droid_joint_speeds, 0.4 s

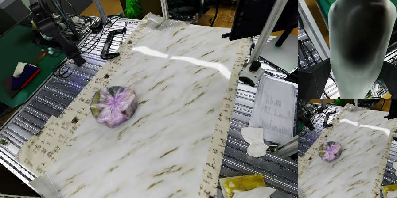R joints -18 57 57 -73 -12 -100, 192 -27 167, 34 11 -93, 94 -13 32, 66. Camera -968 161 686, 48 -28 -83, -71 -68 -18

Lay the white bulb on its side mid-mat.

[-0.96, -0.15, -0.10, -0.19, 0.61, 0.32, 0.35]
